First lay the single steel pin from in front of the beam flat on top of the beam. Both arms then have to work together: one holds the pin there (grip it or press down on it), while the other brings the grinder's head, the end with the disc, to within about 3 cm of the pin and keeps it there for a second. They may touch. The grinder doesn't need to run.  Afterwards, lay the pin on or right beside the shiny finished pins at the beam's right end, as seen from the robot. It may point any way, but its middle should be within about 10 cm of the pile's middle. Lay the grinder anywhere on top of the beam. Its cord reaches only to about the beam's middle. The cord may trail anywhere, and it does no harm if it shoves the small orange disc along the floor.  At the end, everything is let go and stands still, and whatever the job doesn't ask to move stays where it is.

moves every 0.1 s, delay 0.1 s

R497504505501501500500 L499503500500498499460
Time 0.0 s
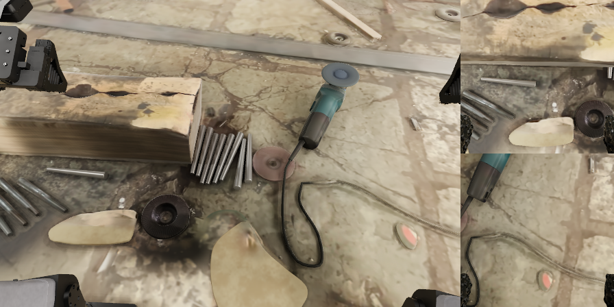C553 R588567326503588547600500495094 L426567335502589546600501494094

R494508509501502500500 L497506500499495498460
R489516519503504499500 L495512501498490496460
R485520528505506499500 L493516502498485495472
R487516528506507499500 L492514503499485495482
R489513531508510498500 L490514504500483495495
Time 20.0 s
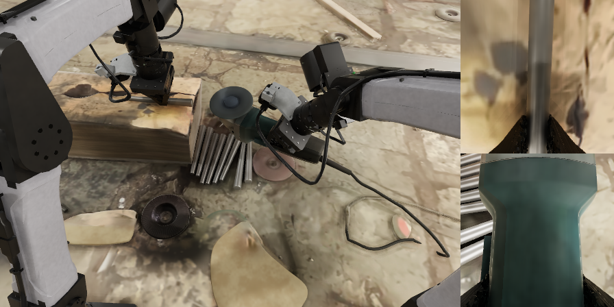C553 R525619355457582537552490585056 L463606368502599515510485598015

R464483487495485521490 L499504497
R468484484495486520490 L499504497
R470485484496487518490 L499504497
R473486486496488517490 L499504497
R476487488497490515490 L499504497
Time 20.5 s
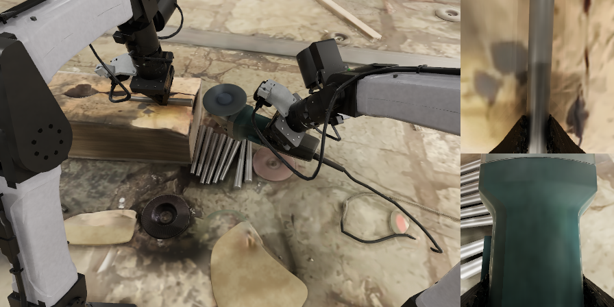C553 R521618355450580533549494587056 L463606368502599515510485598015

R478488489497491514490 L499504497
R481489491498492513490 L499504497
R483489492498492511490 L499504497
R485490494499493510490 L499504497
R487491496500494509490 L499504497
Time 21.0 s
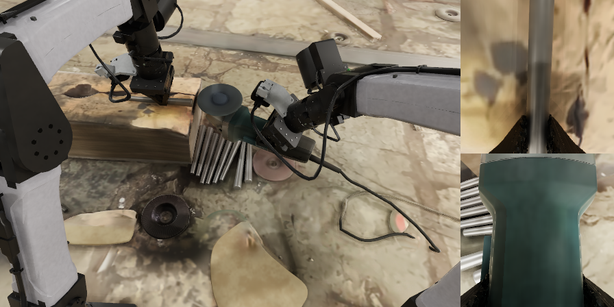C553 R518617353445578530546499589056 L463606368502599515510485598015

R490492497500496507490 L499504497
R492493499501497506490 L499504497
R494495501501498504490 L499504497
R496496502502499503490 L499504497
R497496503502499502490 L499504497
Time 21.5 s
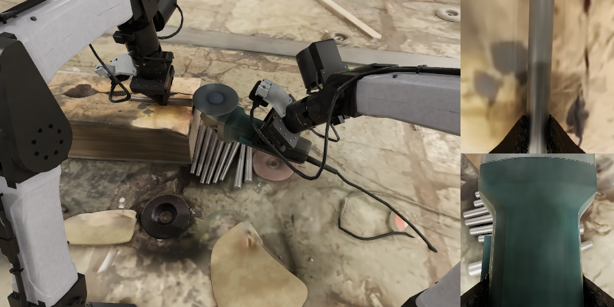C553 R516615351439575526543503590056 L463606368502599515510485598015

R498497504 L499504497
R499497504 L499504497
R499497505 L499504497
R499497505 L499504497
R499497505 L499504497
R499497505 L499504497
R499497505 L499504497
R499497505 L499504497
R499497504 L499504497
R506497506503502501490 L499504497
R514497507503505501490 L499504497
R528497510503508501490 L499504497
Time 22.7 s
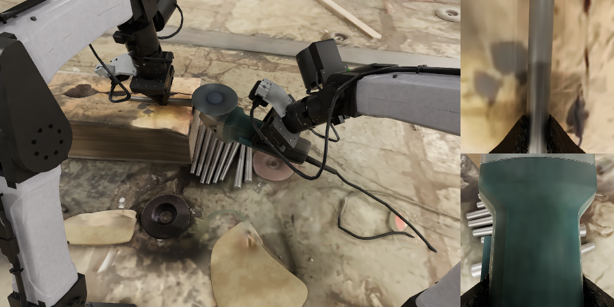C553 R516615351439575526542504590056 L463606368502599515510485598015

R541497512503512500490 L499503497
R548497511503514500490 L499502497
R551498506502515499490 L499498497499501501490
R551496501502515499490 L499493497
R549491499503514499490 L499489497500501500490
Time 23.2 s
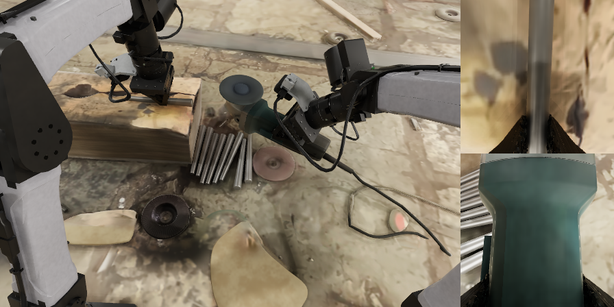C553 R532617358443575534556505582056 L463606368502599515510485598015

R535488497504510499490 L499488497
R536487498504511499490 L500481497501502500490
R539489498504512499490 L500473497503503500490
R543492497503513498490 L501467498504503501490
R541494496502512498490 L508464500507508501490
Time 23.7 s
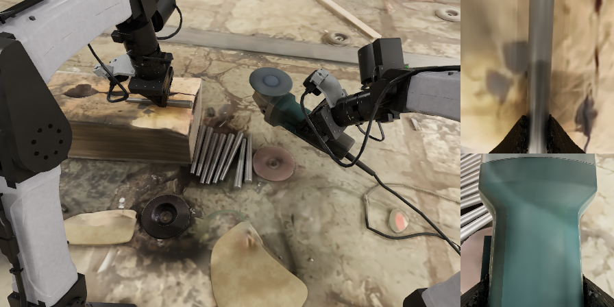C553 R546615360448574543567504574056 L462605365502599511512489599015

R537494496502511498490 L515463501509512501490
R523494493502507498490 L525471497508519501490
R511494490502504498490 L534475493507524502490
R505494488502502498490 L540477492507527502490
R503494488502502498490 L540478491507528502490
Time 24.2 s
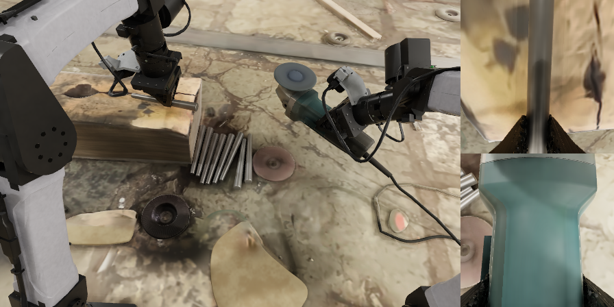C553 R555615362452574547573504568056 L470602362503599510532490594015

R503494488502502498490 L539479492507528501490
R503494488502502498490 L538481493507528501490
R502494490 L539482493507529501490
R502495495 L540484493506529501490
R501497499 L541485494506529501490
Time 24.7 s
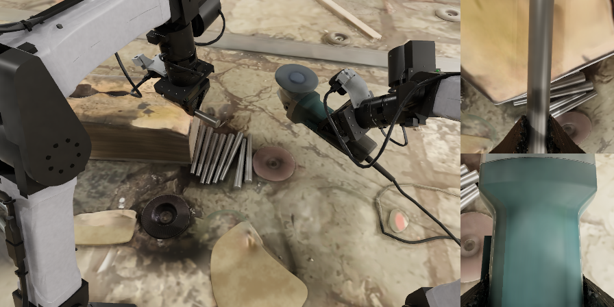C553 R555614359453574548574503567056 L482602356504600508559491580015

L541486493506529501490
R500503500 L539487493506529501490
R500503500 L537488493505529501490
L530495497505529501490
L524502501505529501490
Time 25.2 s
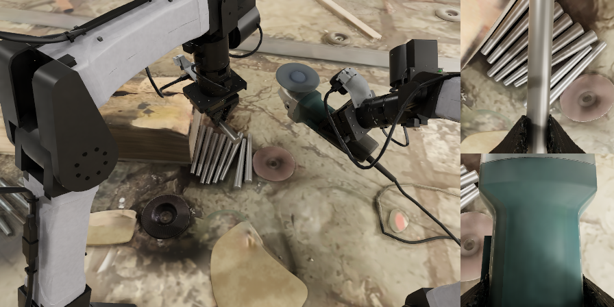C553 R555614359454574549574502567056 L495605350503600505583495555015

L516509504505529501490
L514516507506529501490
L515522510506530501490
L518522514508530500490
L520521517509531499490
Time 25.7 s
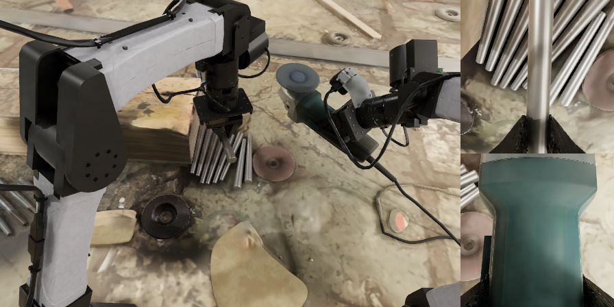C553 R555614359454574549574502567056 L497614347499600499597501526015

L520521517509531498490
L519522518509530498490
L519523518509529498490
L518512517509522498490
L517510517510517498490
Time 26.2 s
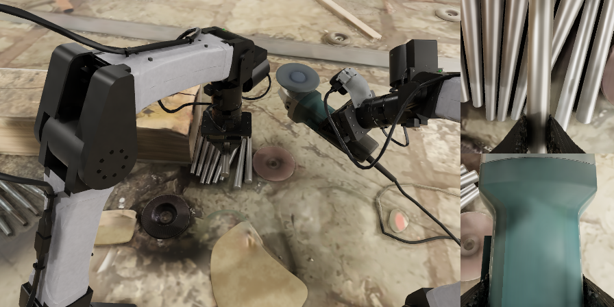C553 R555614359454574549574502567056 L498629348498600496600502491015

L517507517510513497490
L515508515510512497490
L515505515510509497490
L515504516510507497490
L515501517510505497490
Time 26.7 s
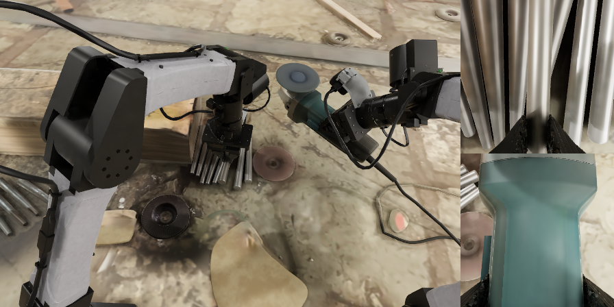C553 R555614359454574549574502567056 L499635348498600497598501481015

L515501516509505498490
L514501515509504498490
L514501515509504498490
L513500514509503498490
L513503513508503498490
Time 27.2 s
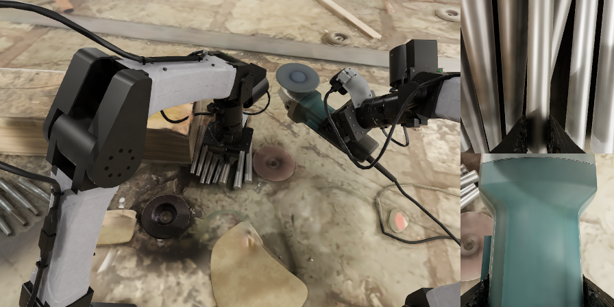C553 R555614359454574549574502567056 L499637348498600498598501479016

L513502513508503498490
L513501513508503498490
L512501513508503498490
L512501513508503498490
L513501513508503498514
L513501513508503498512
L513500513508503498510
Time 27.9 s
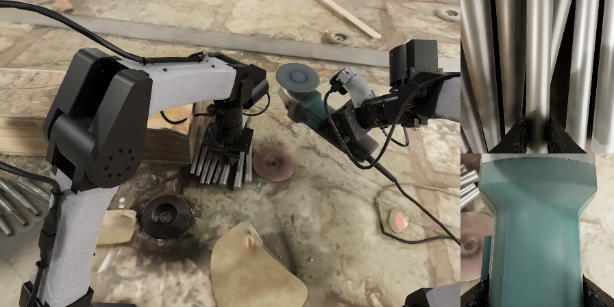C553 R555614359454574549574502567056 L499638348499600498598501479022

L510498512507502499500
L505497509505501500500
L504497507503501500500
L503497505
L504496504
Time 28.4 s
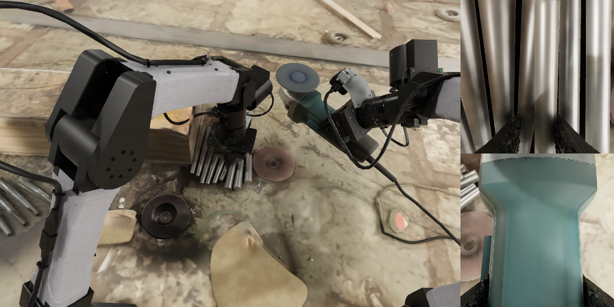C553 R555614359454574549574502567056 L501639351499600504597501476027

L504496503
L503496502
L502497500
L501498499
L501498499
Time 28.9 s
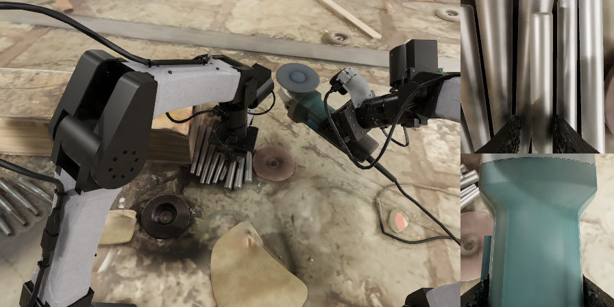C553 R555614359454574549574502567056 L502638352500600505597501476027

L500499498
hold
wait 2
L499493499
L499486499
R496495500 L497472497
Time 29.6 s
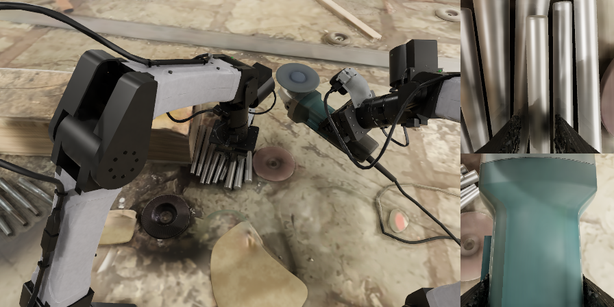C553 R555614359454574549574502567056 L503638352501600506597501476027

R492491499501499501490 L494460493500500500500
R491490499 L492461490
R479476497 L485450480502500500540
R469462496502499502490 L480437473505501499540
R458445495504498502490 L472429462508502498540
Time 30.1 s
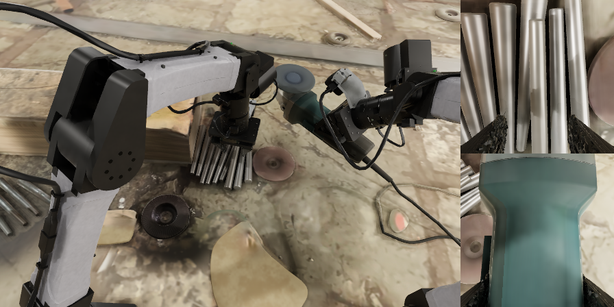C553 R550614358454576546573504568056 L502627351502600507597500475066

R452429495507498503490 L466431454509503498528
R468434499508500503490 L471456464506502501518
R470428499510502503490 L468465467506502502505
R470426497509503503490 L464470468506501503500
R471431497508504501490 L455473468506499503500
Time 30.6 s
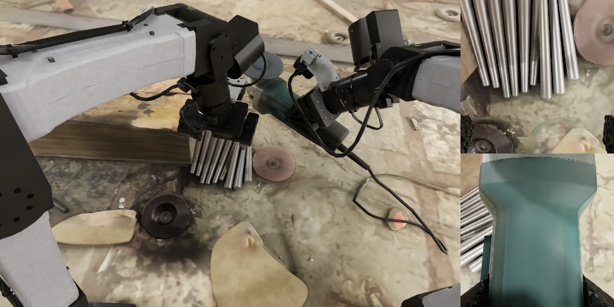C553 R532599356448574543569506573056 L494608338507598516596498472093

R469434497509503502490 L454468475508498501500
R468438497509503502490 L453471481508496501500
R483452501508504501490 L462484487505496503500
R483460506508506501490 L457491489503495504500
R479467511508507500490 L453493489503494504500
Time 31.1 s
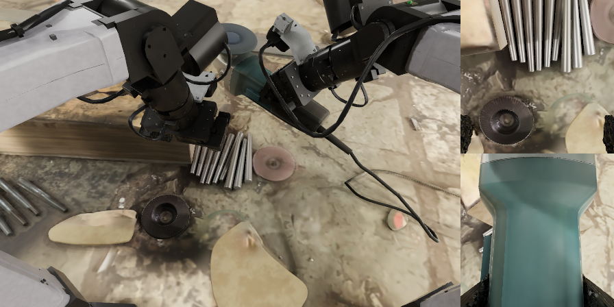C553 R517585352443571542564507576056 L482598332509597524596498473093

R472469514508508500490 L445490488504493503500
R462472517509507501490 L444485488506493502500
R457475519510507502490 L446484487506494502500
R457477521510507502490 L448488485504494503500
R471476525511509502490 L460494486502496503500
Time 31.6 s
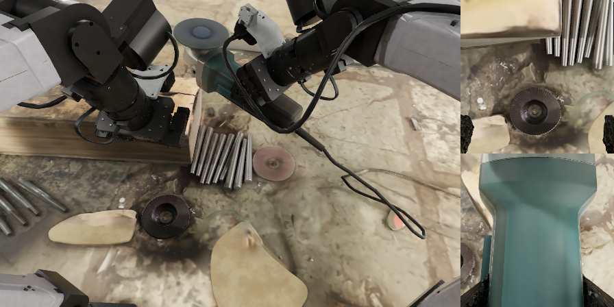C553 R502583350444573539563508577056 L464593331507595531599498483093

R473473528513510503490 L461495486502496503500
R472469530514511503490 L459494485502496502500
R464465531516511504490 L453492484503495501500
R470464530516510504490 L465493484502497501500
R467465526516509505490 L470495483502498500500
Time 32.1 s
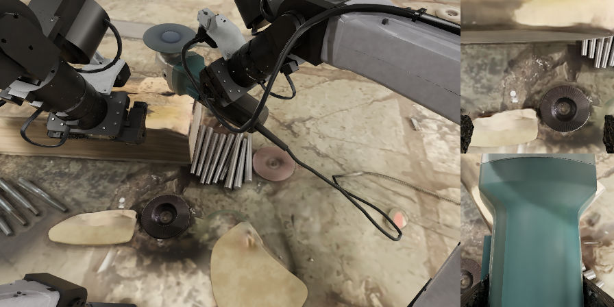C553 R488585352445574539564508576056 L448589329502593536600501492093

R465464526516509505490 L471496484501498500500
R460463530516510505490 L465496483501497499500
R472463529516511505490 L475496485
R473466530516511506490 L483497485501500499500
R473468531515512505490 L487498486
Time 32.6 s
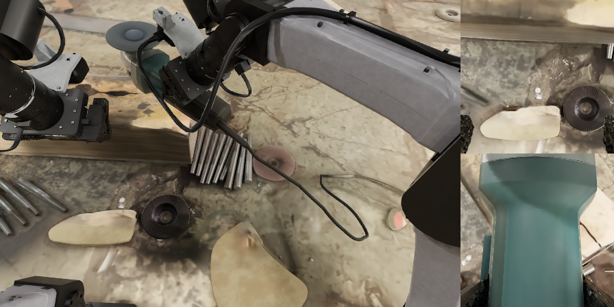C553 R473586353443573538562508578056 L437587328500592538600502496093

R479466534516512505490 L489499488
R481468538517512506490 L493499489
R486471538516512506490 L499500490
R485472542517512506490 L500499490
R484472545517512506490 L500499491
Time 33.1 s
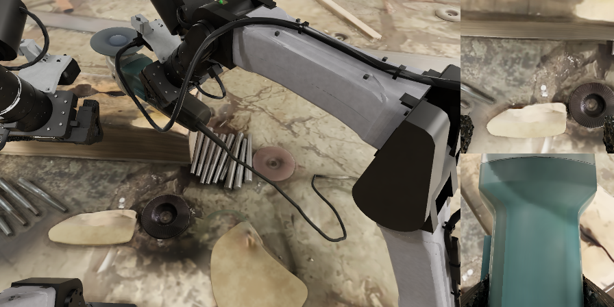C553 R464590358443573538563508578056 L435587327501593538600502495093

R487475542517511506490 L499499491
R489477538516511505490 L500500492
R494481533515511504490 L500502494
R495481533515510503490 L500503497
R496482531515510503490 L500503499
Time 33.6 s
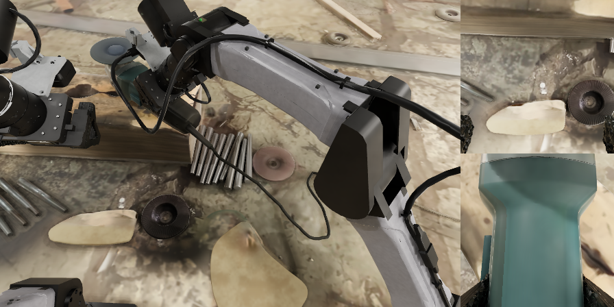C553 R460598362445575537563508577056 L434586325501592539600501495093

R496488532514510502490
R496496532513510501490
R496503532512510500490
R497505531511510499490
R499508530510510498490
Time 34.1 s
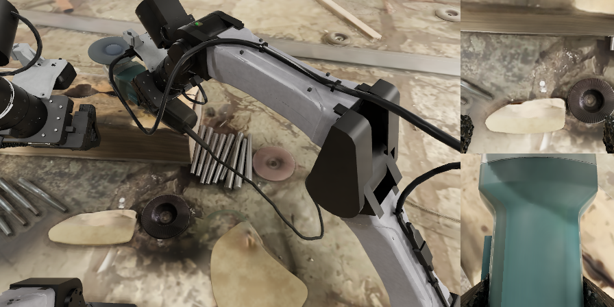C553 R457599364444573538563508577056 L434587324502593538600500495093

R501507528510511498490
R503507526509511498490
R504507526509511497490
R504507526509511497490
R504507526509511498539
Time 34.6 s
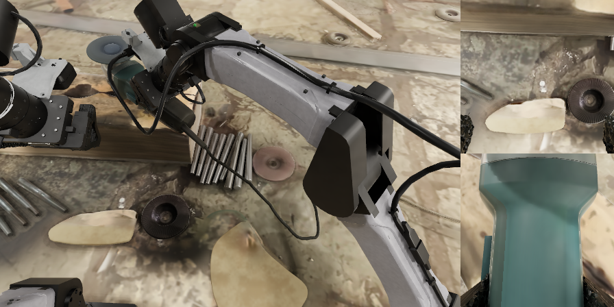C553 R457599365443573539563508578056 L434587324502593538600500495093

R504507526509511498539
R506509524508510496531
R521543509497510485500
R527562501490509479500
R526564498489508479500
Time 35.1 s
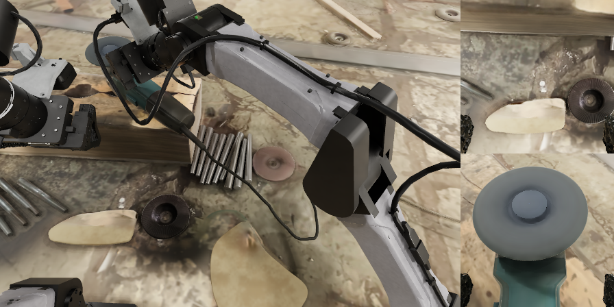C553 R451585373435554553565504576093 L434587324502593538600500495093

R524561496488506481500
R528549488488505481500
R531531480488503483500
R535511474489501485500
R540504469489501484500
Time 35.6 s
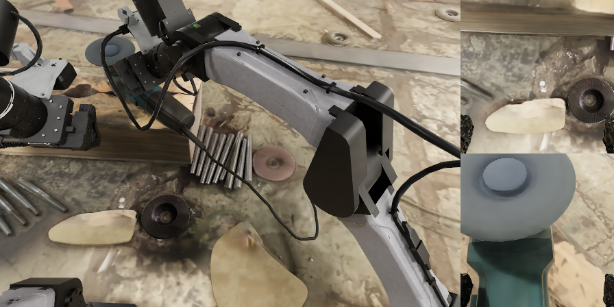C553 R454590373441559555569502572093 L434587324502593538600500495093

R541498466489500485500
R539492467490499486500
R534487470492499489500
R530484473494498491500
R527480476496498493500
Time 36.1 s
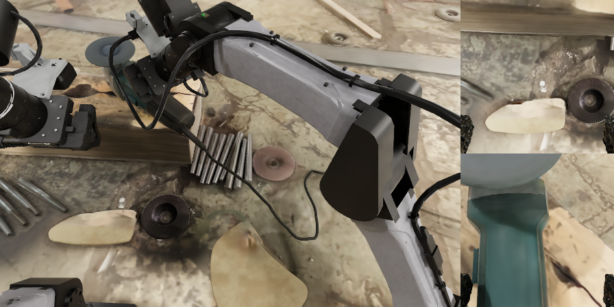C553 R461591367447568551570502571093 L434587324502593538600500495093

R525478478497498494500
R524477479497498495500
R523478480497498495500
R523480480497498495500
R523480480497498495500
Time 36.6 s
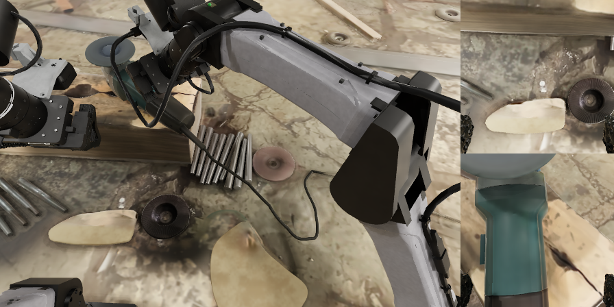C553 R464588365448570549570502571093 L434587324502593538600500495093

R521481481498498495500
R520482482498498495500
R519484483498498495500
R518486484498498495500
R518485484498498495500
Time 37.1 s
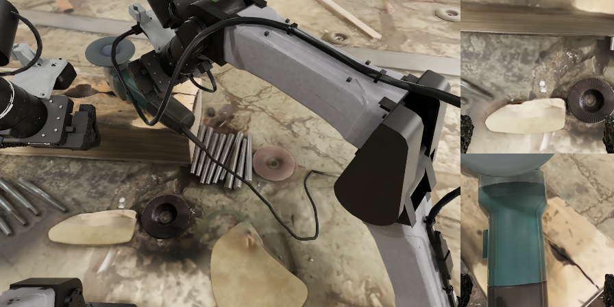C553 R465587364449570549570502571093 L434587324502593538600500495093

R518485484498498496500
R516486486498499496500
R513490489498499497500
R508500493497500497500
R504508497497500497500
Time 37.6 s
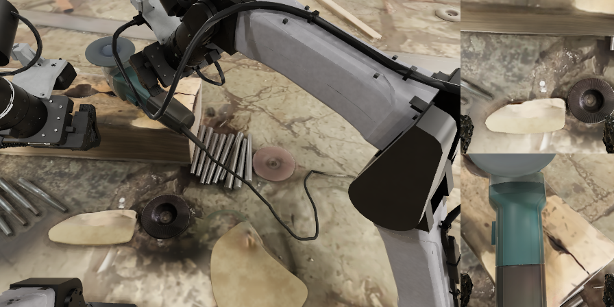C553 R468581360449571549569500572093 L434587324502593538600500495093

R501508498498500498500
R499505501
R498504502
R498503502
R498503502
R498503502
R498503502
R498503502
R498503502
R498503502
R498503501
R498502501
R498503502
R499503502
R498502502
R498502501
R498503501
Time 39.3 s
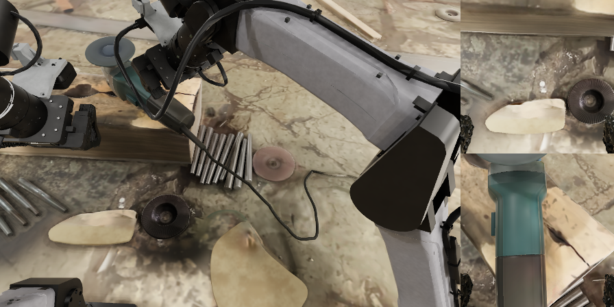C553 R469582359450573547569500572093 L434587324502592538600500495093

R499502501
hold
hold
hold
hold
